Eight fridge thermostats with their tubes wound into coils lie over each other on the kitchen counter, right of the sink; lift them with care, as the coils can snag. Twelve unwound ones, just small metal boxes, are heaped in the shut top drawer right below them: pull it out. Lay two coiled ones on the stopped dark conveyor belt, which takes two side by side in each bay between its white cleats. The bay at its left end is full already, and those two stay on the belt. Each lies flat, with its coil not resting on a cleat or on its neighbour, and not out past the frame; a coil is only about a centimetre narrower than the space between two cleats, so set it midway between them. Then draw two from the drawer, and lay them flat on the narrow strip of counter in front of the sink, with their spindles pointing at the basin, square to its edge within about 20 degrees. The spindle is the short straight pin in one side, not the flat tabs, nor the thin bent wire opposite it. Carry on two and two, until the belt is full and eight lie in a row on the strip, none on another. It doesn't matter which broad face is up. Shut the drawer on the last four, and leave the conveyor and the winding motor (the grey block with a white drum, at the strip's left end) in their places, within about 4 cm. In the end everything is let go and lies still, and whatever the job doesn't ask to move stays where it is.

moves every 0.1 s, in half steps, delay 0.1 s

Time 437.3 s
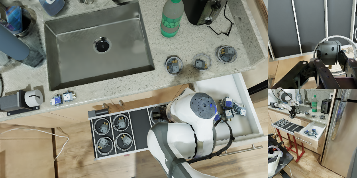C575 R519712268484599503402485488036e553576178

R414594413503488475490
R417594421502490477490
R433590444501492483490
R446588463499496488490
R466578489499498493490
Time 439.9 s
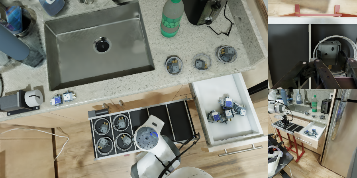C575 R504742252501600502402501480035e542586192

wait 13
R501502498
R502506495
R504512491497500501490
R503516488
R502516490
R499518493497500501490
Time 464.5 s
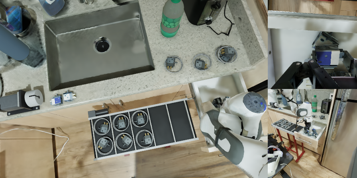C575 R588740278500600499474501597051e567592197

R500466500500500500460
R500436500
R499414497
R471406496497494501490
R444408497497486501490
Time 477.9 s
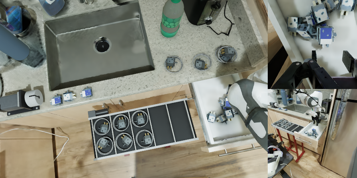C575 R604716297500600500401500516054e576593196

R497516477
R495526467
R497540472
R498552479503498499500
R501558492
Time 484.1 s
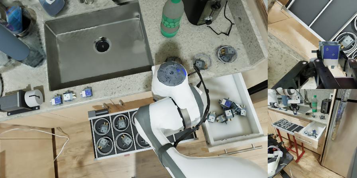C575 R516699287501600501441501419036e553582187

R332472543500434500490
R328488557499434502490
R327502567497436503490
R327514578497436503490
R327522587496438505490
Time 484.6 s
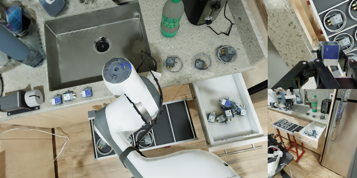C575 R482693291502600502485503401036e543589195

R337528589496442505490
R347530587496446505490
R379544575496460505490
R404558562496472505490
R435566548497484503490
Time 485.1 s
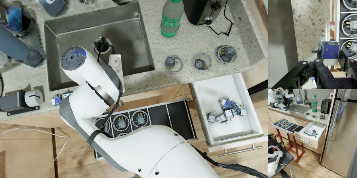C575 R457697299502600502517502401036e531606207

R457570538498492504490
R469560530
R476550524
R480530524
R482516525
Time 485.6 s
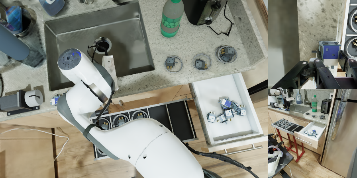C575 R452708301501600500520499402036e526616210

R487508525
R489506526
R489506524
R490508522
R489508519
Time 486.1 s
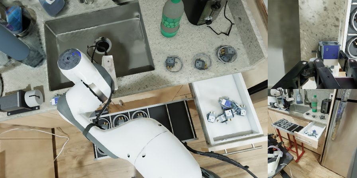C575 R452708302501600500520500402036e525618211

R491504516
R492500512
R497496507
R498496504
hold
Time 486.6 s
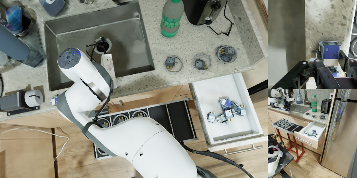C575 R451709304500600501520501402036e524621211

hold
R502500496
R502500496
R502500496
R502500496
R502500496
R502500496
R502500496
R502500496
R502500496
R502500496
R502500496
R502500496
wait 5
R502500496
R502504495
R502504495498500499490
R502504495
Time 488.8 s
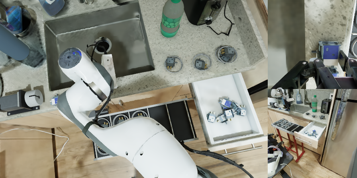C575 R451710303500600501520501402036e524621211

hold
hold
R502502496498500499516
R502500496498500499516
R502500496498500499516
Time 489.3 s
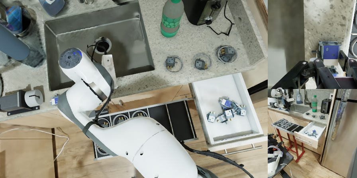C575 R451710303500600500520500402042e524621211

R501500498498500499510
R501480498
R501458498
R518430504
R535410509500502500500
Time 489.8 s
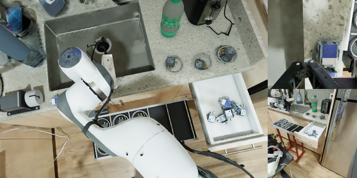C575 R451707303500600500520500402052e526619211

R578426522500508500500
R614450529500512500500
R647476533497514501500
R663492533497516501500
R664496534499516502500
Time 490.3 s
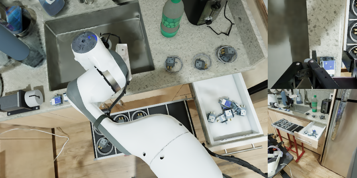C575 R472696310501600499512499401052e534611210

R660496534501516503500
R655492535502516501500
R653490536502516501500
R651490539504516502500
R650490541504516502500
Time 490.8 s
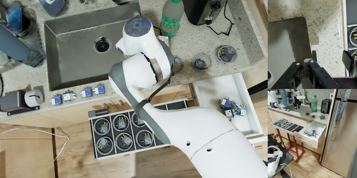C575 R506696317501600498500498400052e549606210

R651492544504514502500
R651492545504514502500
R650492547504516502500
R649490554504516502500
R644488556504516502500
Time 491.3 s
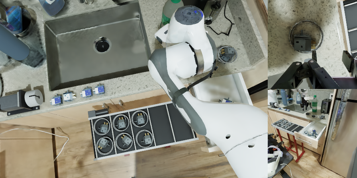C575 R535695323501600499490499400052e559606210

R638492555502514501500
R615498551501512503500
R594504549501510503500
R564508544500508504500
R542510538500506504500
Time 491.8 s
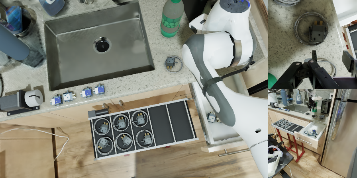C575 R563692330502600500481500402052e566610211

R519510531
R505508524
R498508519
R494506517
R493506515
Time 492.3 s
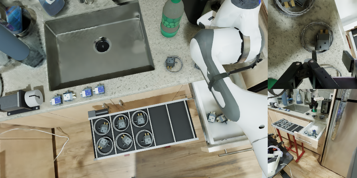C575 R566692332501600500479500402052e566615213

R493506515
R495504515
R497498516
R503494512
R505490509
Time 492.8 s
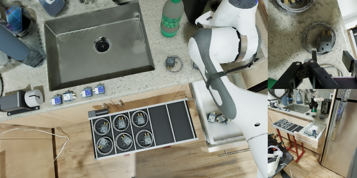C575 R564694333500600499479499402052e566617215

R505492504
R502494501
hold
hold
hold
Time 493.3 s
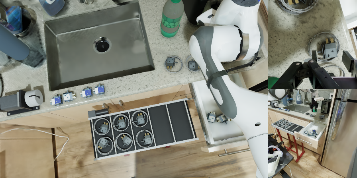C575 R565693334499600500479500402052e566618215

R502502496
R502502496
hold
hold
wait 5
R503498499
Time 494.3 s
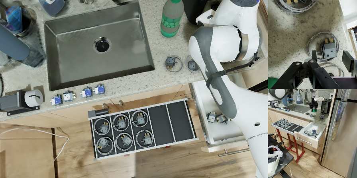C575 R565693334499600499479499402052e566618215

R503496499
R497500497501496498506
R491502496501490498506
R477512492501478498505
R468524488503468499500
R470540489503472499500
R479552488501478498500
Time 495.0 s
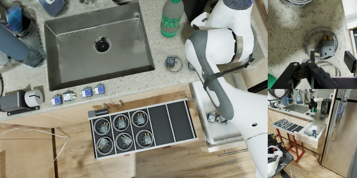C575 R560697333500600500491500400058e566617214

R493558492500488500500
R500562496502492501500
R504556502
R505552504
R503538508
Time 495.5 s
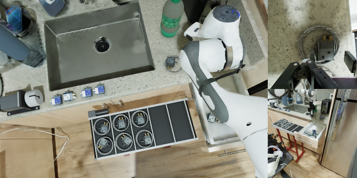C575 R559707330500600499496499400058e566616214

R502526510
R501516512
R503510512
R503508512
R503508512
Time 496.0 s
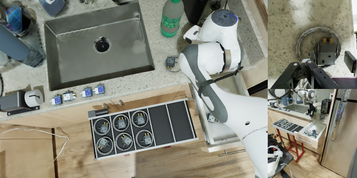C575 R559709330500600499496499400058e567617214

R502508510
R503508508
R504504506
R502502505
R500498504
